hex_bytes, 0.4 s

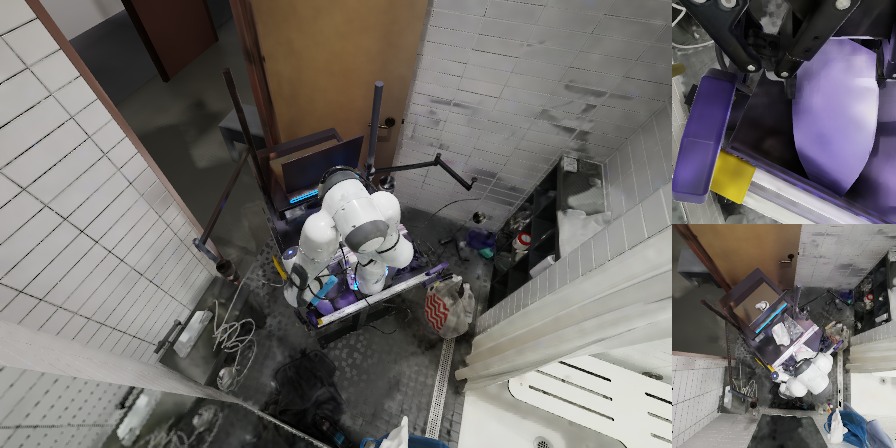R -79 1265 414, 26 94 -23, 65 0 76, 51. Camera 1276, 0 84 54, 100 0 0

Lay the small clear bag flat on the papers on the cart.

79187882972E7FB5A6E11
